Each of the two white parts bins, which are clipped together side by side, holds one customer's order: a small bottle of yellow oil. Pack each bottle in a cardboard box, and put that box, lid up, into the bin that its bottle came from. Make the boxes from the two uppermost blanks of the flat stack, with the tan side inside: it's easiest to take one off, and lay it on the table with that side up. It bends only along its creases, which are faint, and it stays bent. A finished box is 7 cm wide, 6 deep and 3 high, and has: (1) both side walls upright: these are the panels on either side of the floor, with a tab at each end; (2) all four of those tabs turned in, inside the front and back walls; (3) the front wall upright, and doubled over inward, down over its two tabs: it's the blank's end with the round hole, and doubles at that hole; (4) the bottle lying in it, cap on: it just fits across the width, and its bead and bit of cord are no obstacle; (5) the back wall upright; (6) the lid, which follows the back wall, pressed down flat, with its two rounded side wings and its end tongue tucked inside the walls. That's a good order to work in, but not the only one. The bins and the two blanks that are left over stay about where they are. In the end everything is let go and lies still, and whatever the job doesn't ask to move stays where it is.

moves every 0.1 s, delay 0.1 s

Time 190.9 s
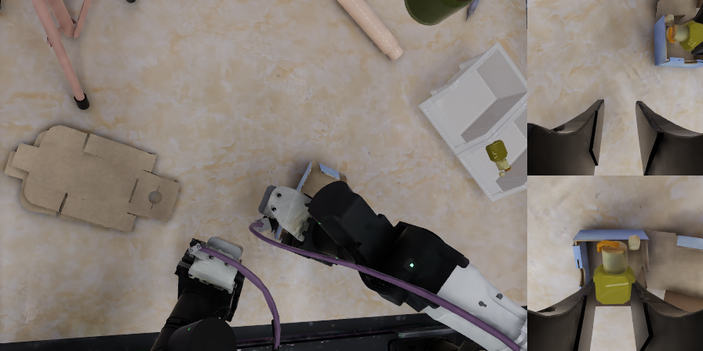C576 R557667236471595511538501592034 L524661229547556568588469464035

R505515497
R505515496498501498504
R506515496498501498500
R505513496498501498490
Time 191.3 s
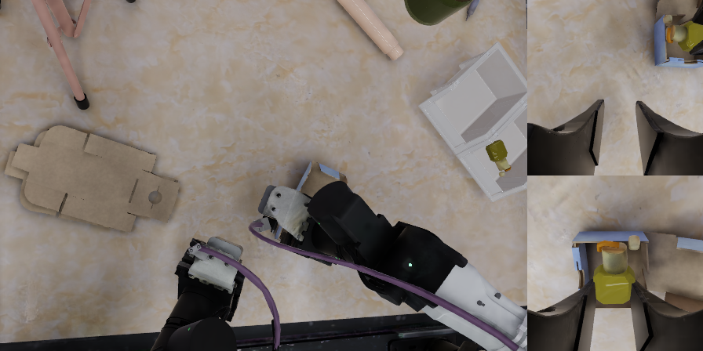C576 R557667237471595511538501592034 L524661229547556568588469464035

R507512495497501497490
R509511494497501496504
R509508494497501496500
R505500499
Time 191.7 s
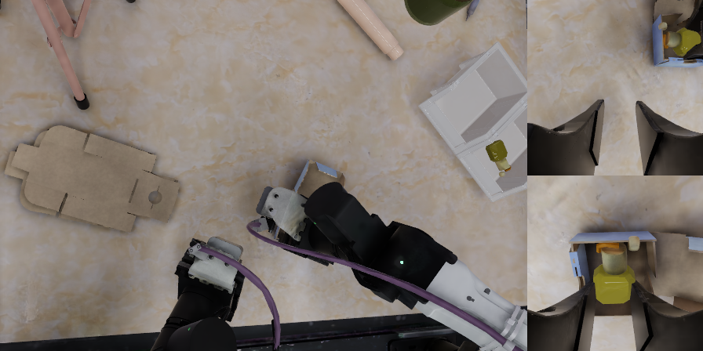C576 R559673234474596507538503592033 L524661229547556568588469464035

R498491505502501501490
R497491506503500502490
R496491506503500502504
R495491506503500502500
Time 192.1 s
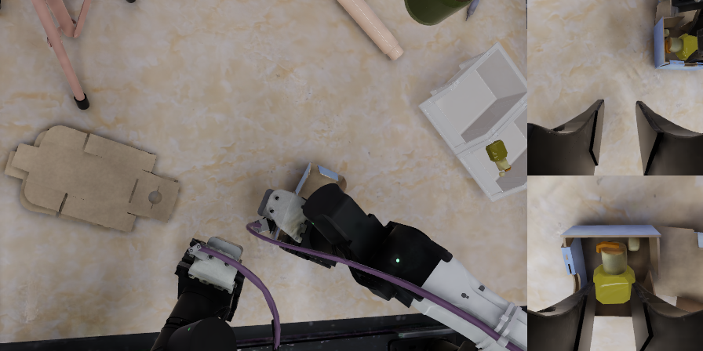C576 R560673234475597507539503592033 L524661229547556568588469464035

R495491506503500502500
R495491505503500502490
R496492504502500502504
R497494502
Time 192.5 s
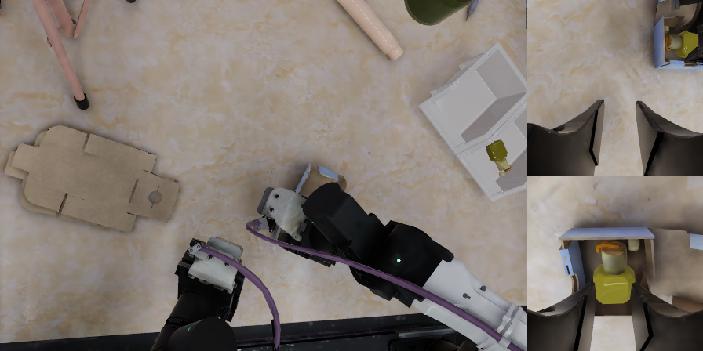C576 R559672235475596508539502592033 L524661229547556568588469464035

R498496501
R499499500500500501490
hold
R500501499500500500504
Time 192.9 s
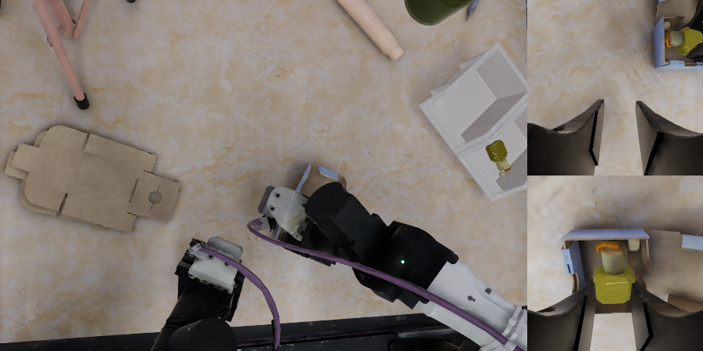C576 R559671236473596510539502592034 L524661229547556568588469464035

hold
R501503499500498500500
R501505499500497500490
R501505499
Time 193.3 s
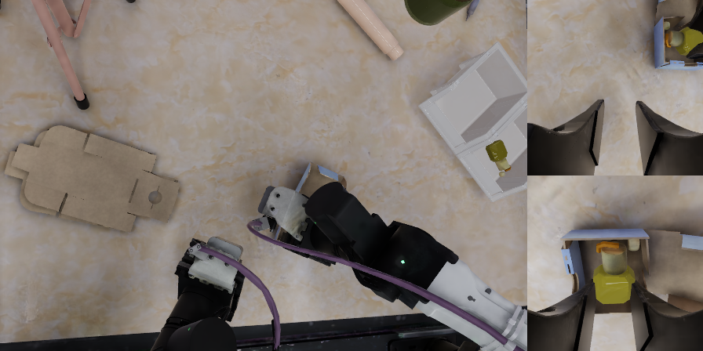C576 R559671236473596510539502592034 L524661229547556568588469464035

R501505499500497500504
R501505499499498500514
R501505499499498500506
R501505499
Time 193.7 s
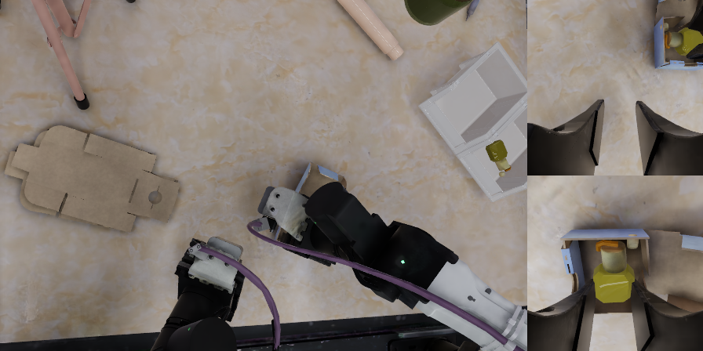C576 R559671236473596510539501592039 L524661229547556568588469464035

R501505499
R501505499
R501505498
R501505498
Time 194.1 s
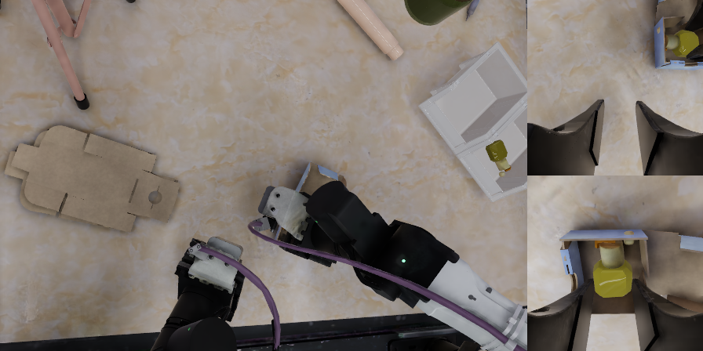C576 R559671236473596510538501593040 L524661229547556568588469464035

R501505497
R502505497
R502504497
R501503498
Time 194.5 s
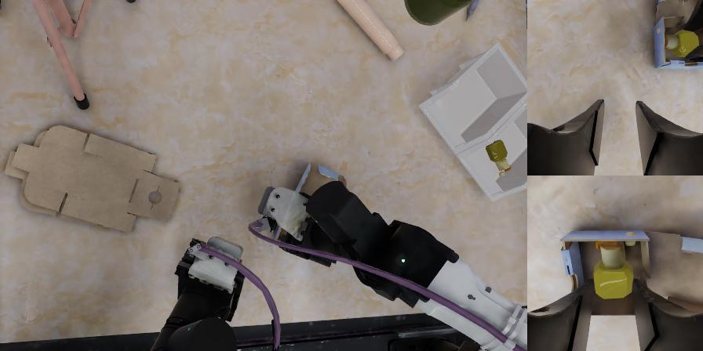C576 R559671236472596509537502593040 L524661229547556568588469464035

R501503499
R500497499
R500493499
R500481499
R500470500
R499464505499507500500
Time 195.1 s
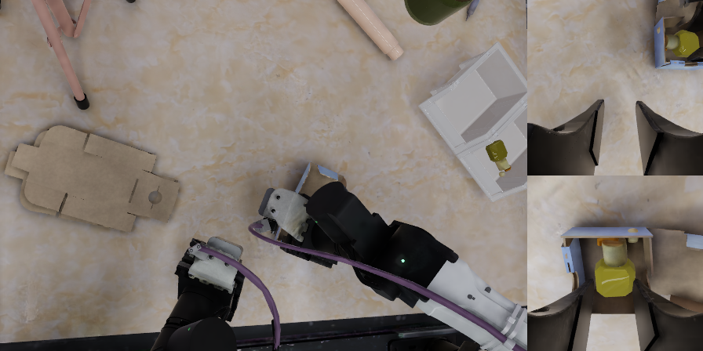C576 R560670235474596507537503593040 L524661229547556568588469464035

R498461511499513500500
R502464516498521500500
R506470519496527498500
R510477521494530496500
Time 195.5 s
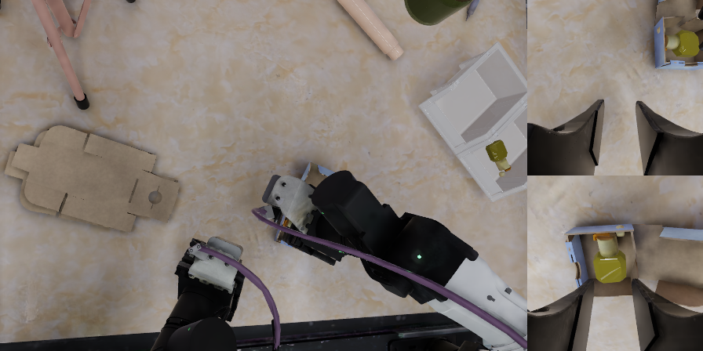C576 R558662239473596509546504589040 L524661229547556568588469464035

R512485521493531495500
R514492519492531494500
R515493519492532494500 L501500499
R514493521492532494500 L507501497502499502500
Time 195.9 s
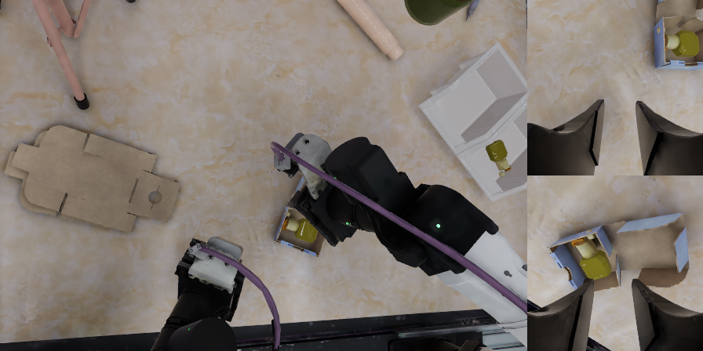C576 R560658246477597511568508573040 L524661229547556568588469464035

R513492522493532494500 L514502494504499505500
R513494521493531494500 L526502489508499509500
R514496519493530494500 L535499487511497510500
R512497513494524495500 L528496494511495507500
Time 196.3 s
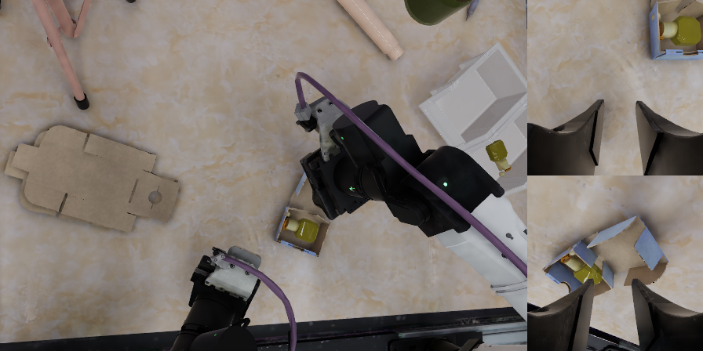C576 R562656254483598510586510550040 L529663225545559567589479460035

R512498513495523495500 L527495496513492507500
R512498514495524495500 L527495498514490507500
R510497513496521495500 L525495496513492506500
R511499517495523495500 L523498498510493505500
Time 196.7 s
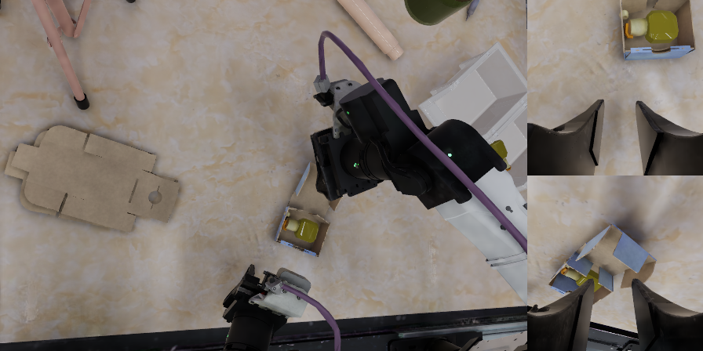C576 R564657259486599509595510531040 L540664221538557573590494457035

R513501517494526494500 L516500505509492503500
R514504520493529494500 L517508513507493501500
R515508519493531493500 L519515515504495500500
R515511515492531493500 L518516516503497498500
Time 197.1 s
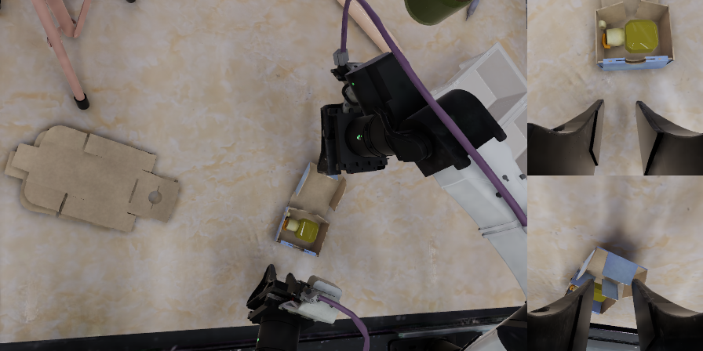C576 R566658266490599506599510508040 L547667221532554578592502460035

R514513513492531493500 L519511516503497497500
R512516509493531493495 L514503512503498496500
R510519506493532493495 L509498507503499497500
R508519500495524494500 L504495504502500498500
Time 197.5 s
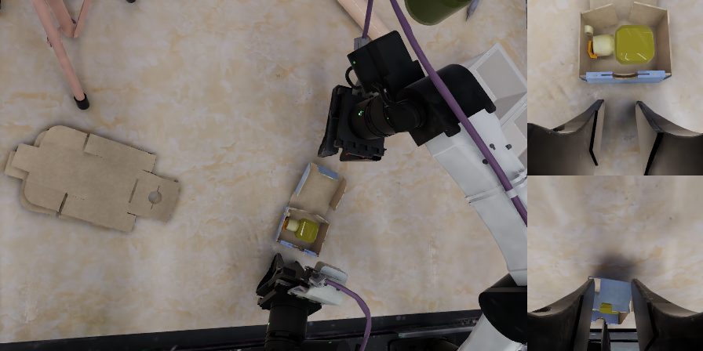C576 R568664271495600501597505477035 L552672225531553579593501463035

R505518497497516495500 L501496503
R504517496498509496500 L500497502
R503515496499506496500 L500498502
R502511498501504497500 L500498501
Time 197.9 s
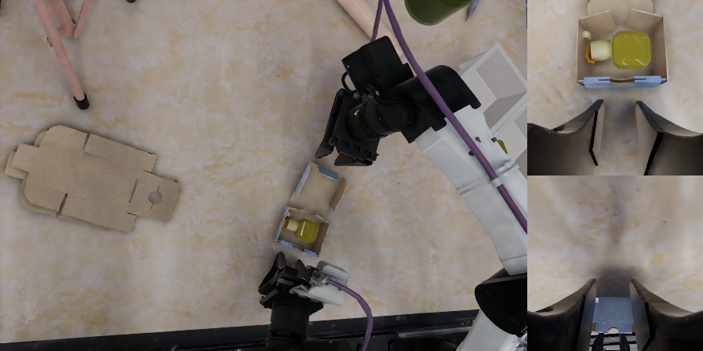C576 R569669269496600497594502466035 L552671226532552579593501463035

R501510499501503497500 L500498501
R501509498501503497500
R501506498501502497500
R501507497501502497500
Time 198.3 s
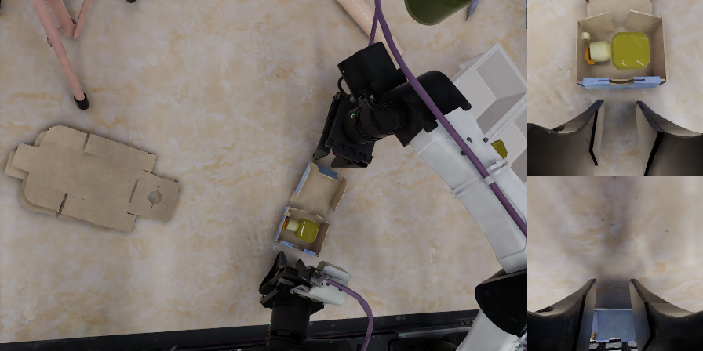C576 R569673269497600497593502464035 L553671226532552579593501462035

R501504497501502497500
R501501499501501497500
R501497500501501497500
R502497500501501497500
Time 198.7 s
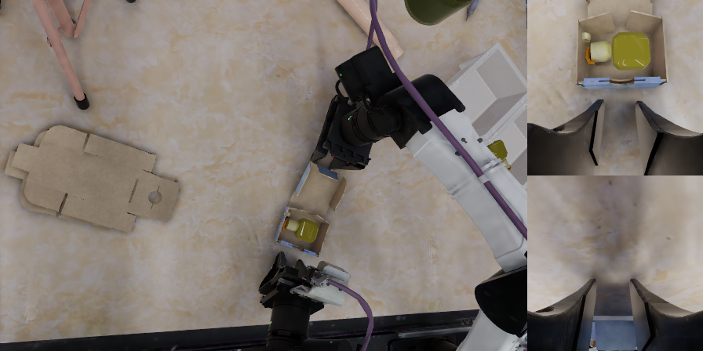C576 R569675268497600497593502464035 L552671226532552580593501462035

R502497500501501497500
R502496500501501497500
R502496500501501497500
R501496499
R500496499
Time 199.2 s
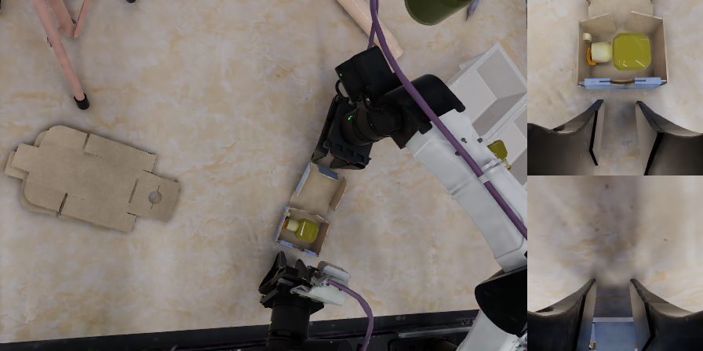C576 R570675269498600498593501463035 L552671226531552580593501463035

R499496498
R499496499
R500496500
R500497501
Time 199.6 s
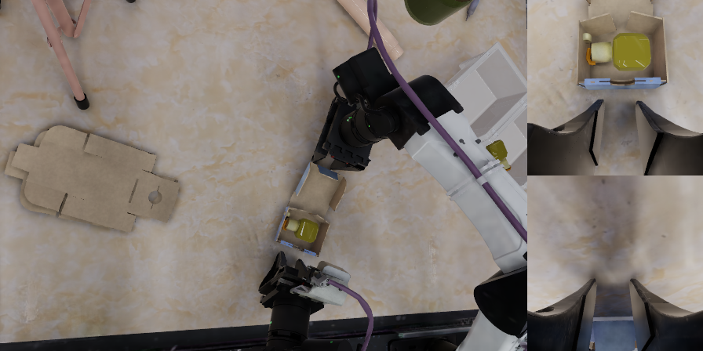C576 R570675268500600498593499463035 L552671226531552580593501463035

R500497501
R500498501
R500498501
R500498501
R500498501
R500498501
R500498501
R500498501
R500498501
R499498501
R499498501
R499498501
R498495497 L501501502
R497493493 L502502504
R496486487 L504503507
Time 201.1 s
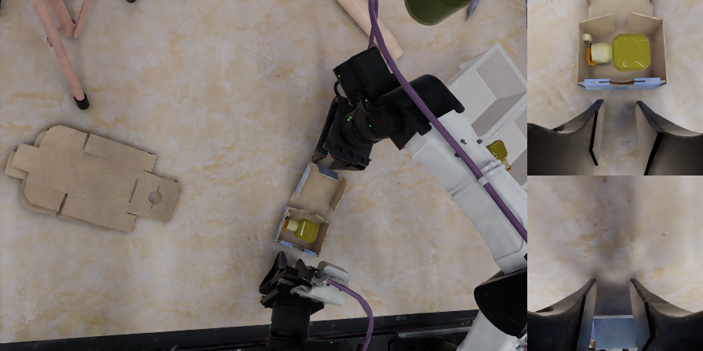C576 R570674268500600498593500463035 L553670226532551580593501463035

R495483481 L505505509
R495481476 L505506506
R496482474496501498500 L504508502
R497486473495501498500 L503510499499502502500
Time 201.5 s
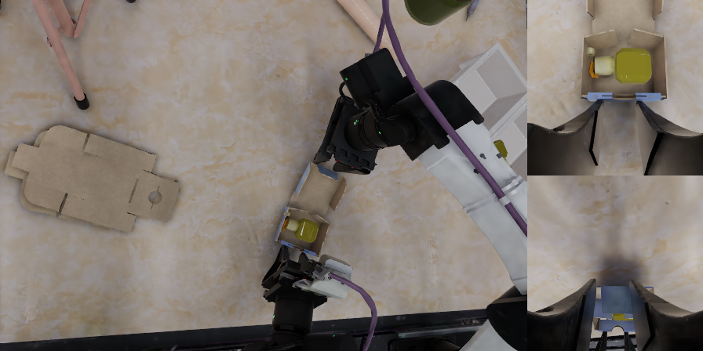C576 R567666266497600502593503464035 L553669229531550581594500465035

R496487471495501497500 L502510498499502502500
R495490469495501497500 L502510498499502502500
R494492466495501497500 L502510498499502502500
R495496465495501497500 L502509498499502502500
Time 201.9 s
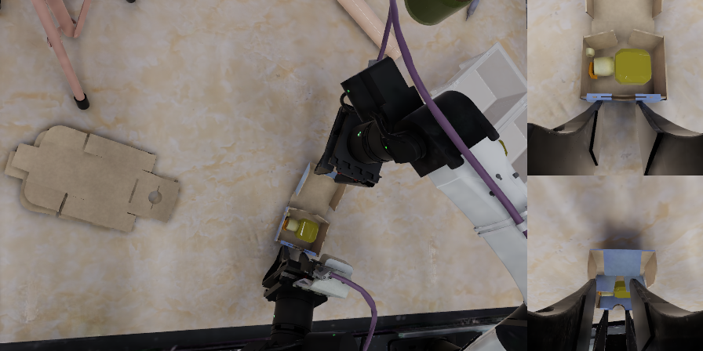C576 R564658261497600502593504464035 L553670229531550581594500465035

R496499468495502497500 L502505498
R498503475496502497500 L502502498
R499506479496502497500 L502500499
R499509481496502497500
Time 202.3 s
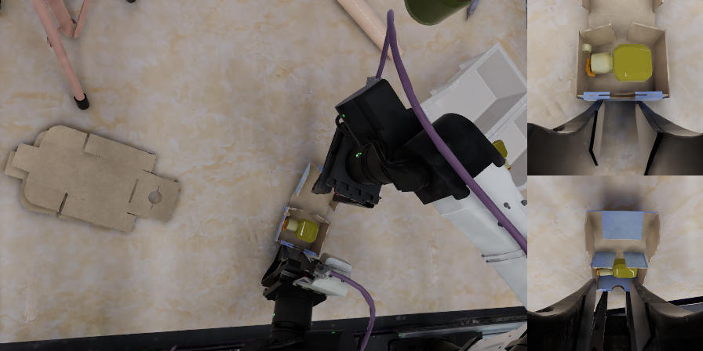C576 R562654253497600502593503464035 L554671229531551580593501463035

R499510481496502497500
R499509484496502497500
R499509485497501498500
R500509486497501498500
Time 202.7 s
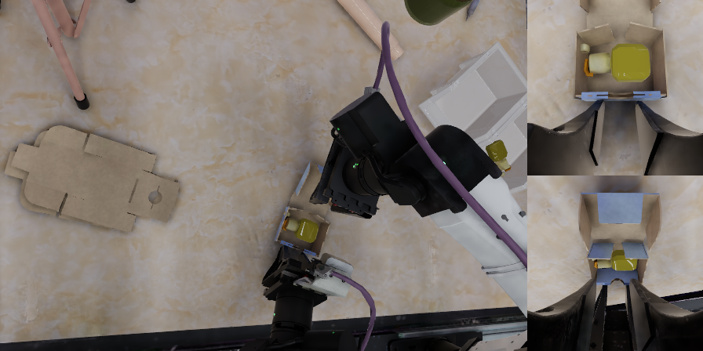C576 R561654249498600501593502464035 L554671229531551580593501463035

R500510485497501498500
R498510487498501498500
R498511490
R499511493
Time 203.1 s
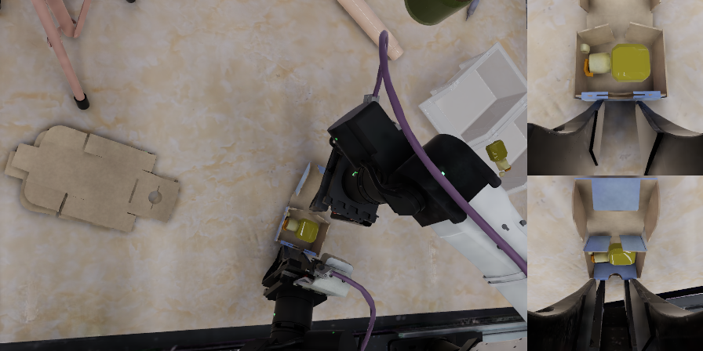C576 R561654247498600500593501464035 L554671229531551580593501463035

R500511496
R501511496
R501510496
R501511496
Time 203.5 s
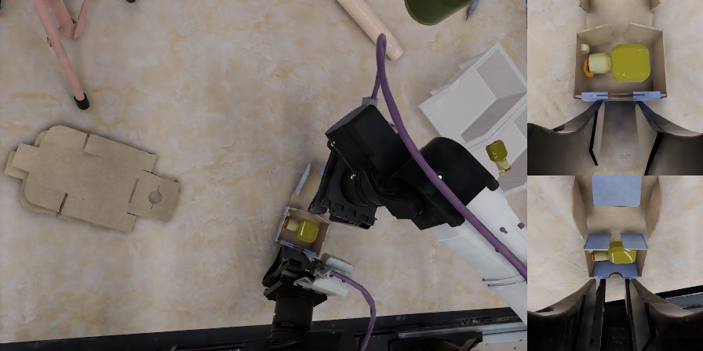C576 R560654246498600500593501463035 L554671229531551580593501463035

R501509497
R500506499
R500504500
R500503500
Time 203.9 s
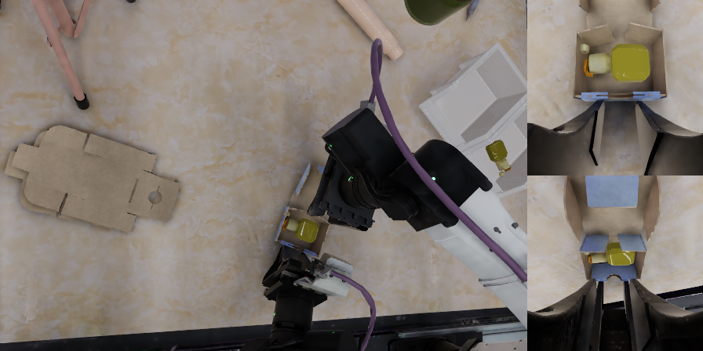C576 R561656245499600499593500463035 L554671229531551580593501463035

R501503500
R501502500
R501502500
R501502500
R501502499
R500502499
R500502499
R500502500
R501502500
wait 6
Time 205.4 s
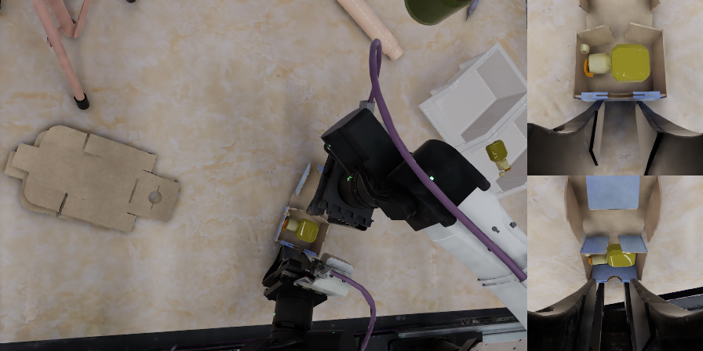C576 R560657245500600499593500463035 L554671229531551580593501463035

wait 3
R502498504
R504496508
R508493519500499500513
R511488530500499501513
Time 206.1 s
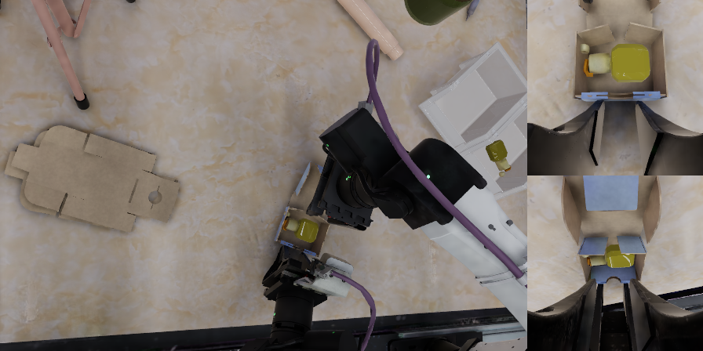C576 R561657245500600498593499463037 L554671229531551580593501463035

R515489539501499501510
R519492540
R517496532
R515497526
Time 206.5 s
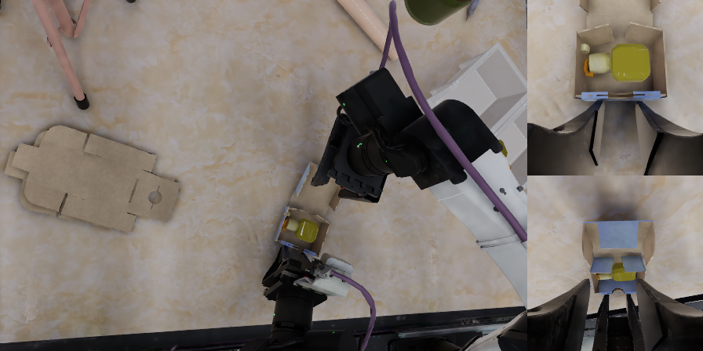C576 R564655257499600499592500462048 L554671229531551580593501463035

R510496515
R507495508
R504496503
R502498502
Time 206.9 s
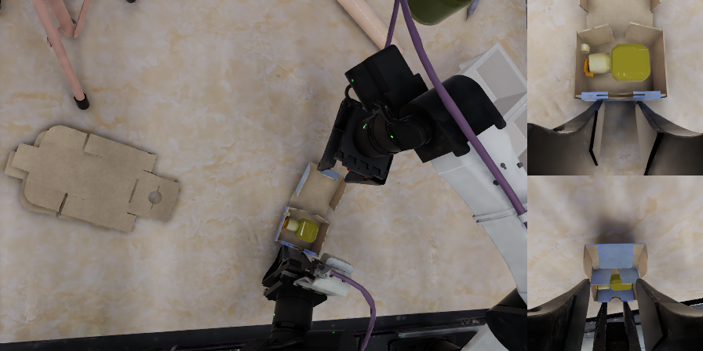C576 R567656262500600498593499463048 L554671229531551580593501463035

R501505502
R500510501
R500511501
R499511502
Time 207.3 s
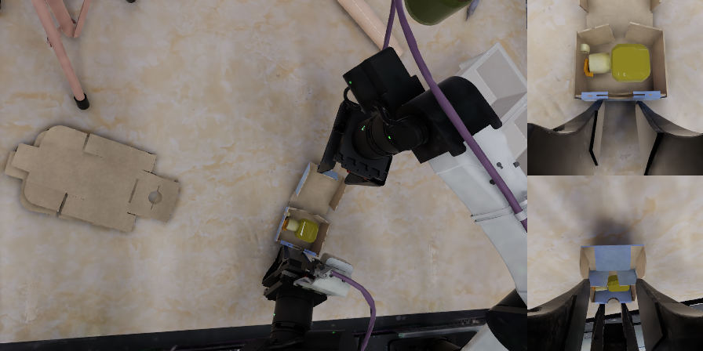C576 R567658261501600496593497463048 L554671229531551580593501463035

R498508505503500502500
R498508505503500502500
R498504505503500503500
R498504506503500503500
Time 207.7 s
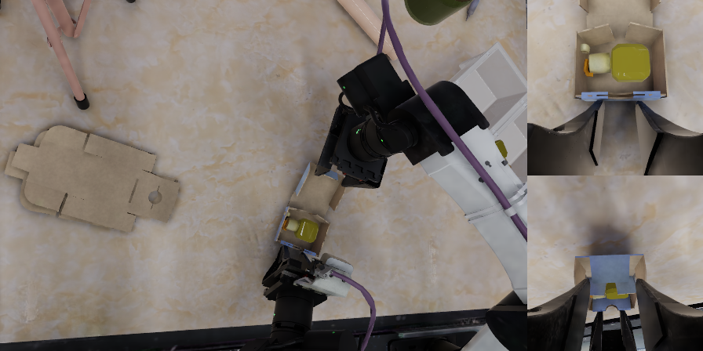C576 R567662261502600495593497463048 L554671229531551580593501463035

R498504505503500502500
R498505505503500502500
R499505504503500502500
R499503504503500502500
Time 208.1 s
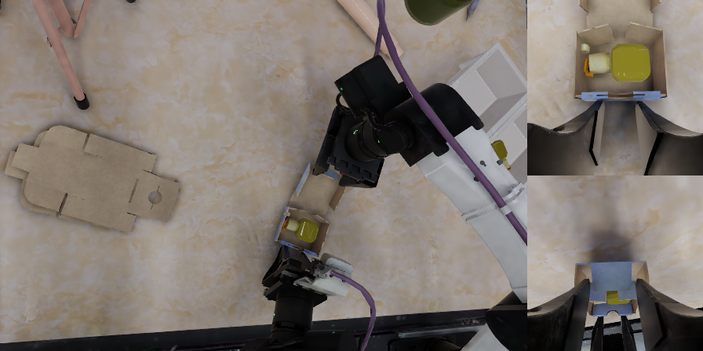C576 R567664261501600496593497463048 L554671229531551580593501463035

R499500505503500502500
R498497505503500502500
R498496505503500502500
R498496505503500502500
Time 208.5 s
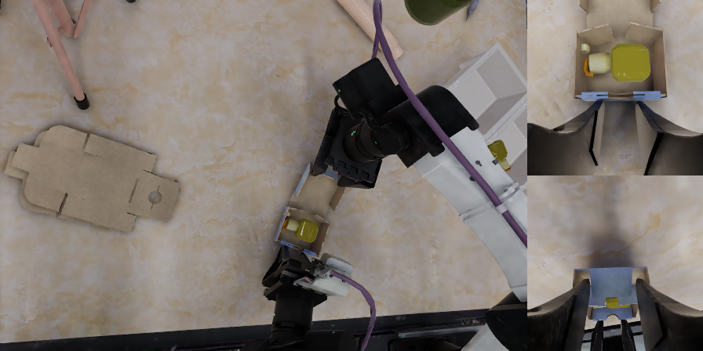C576 R567665261501600496593497463048 L554671229531551580593501463035

R499496505503500502500
R499496504502500502500
R500496503
R500496501
R500496501
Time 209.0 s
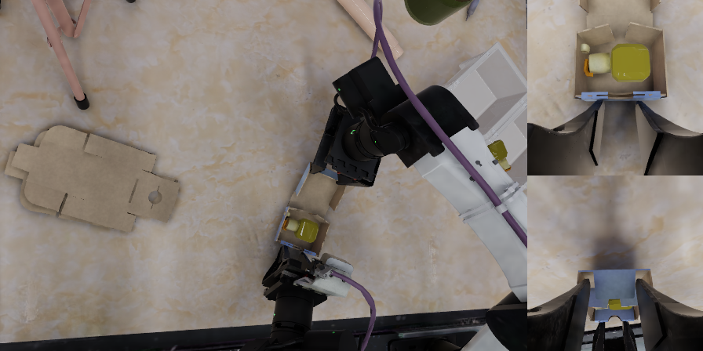C576 R567665262500600497593499463048 L554671229531551580593501463035

R500496500
R501496500
R500497500
R500497500
R499497500
R499497499
hold
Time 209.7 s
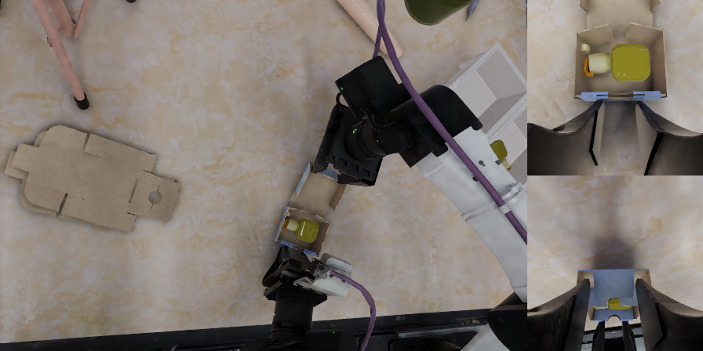C576 R567665262500600498593499463048 L554671229531551580593501463034

hold
hold
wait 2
R500501500500500500492
R500501500500500500492
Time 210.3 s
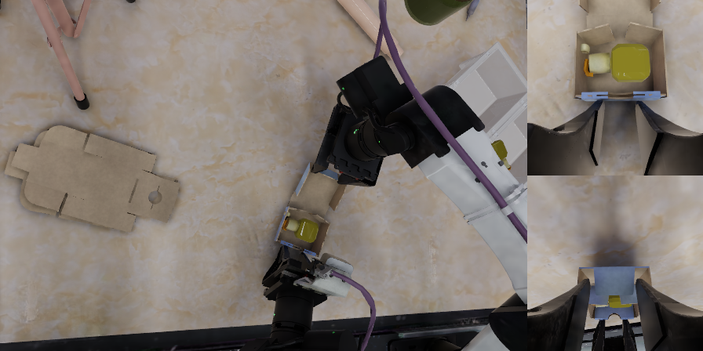C576 R567664262499600498593500463047 L554671229531551580593501463034

R500501500500500500494
hold
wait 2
R500500500500500500491
R500500500500500500491
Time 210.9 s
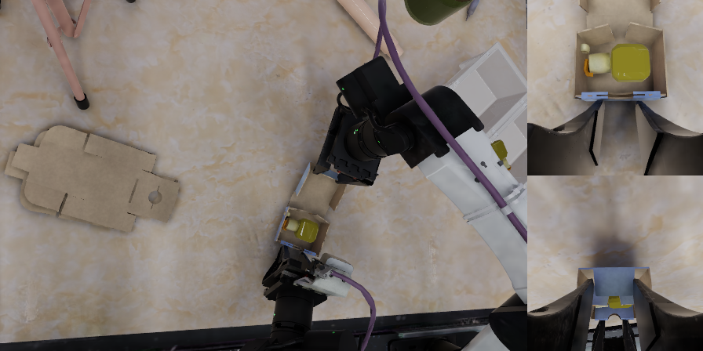C576 R567665262499600498593500463039 L554671229531551580593501463034

R500500500500500500494
hold
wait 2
R500500500500500500489
R500500500500500500489
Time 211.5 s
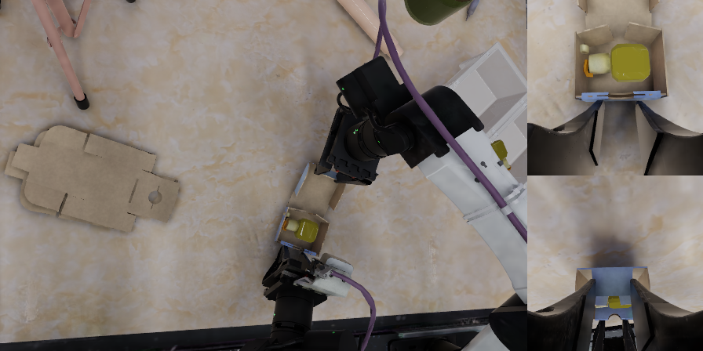C576 R567665262499600498593500463035 L554671229531551580593501463034

R500500500500500500490
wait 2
R500499499506500498490
R499498499511500495490
R499496498518500492490
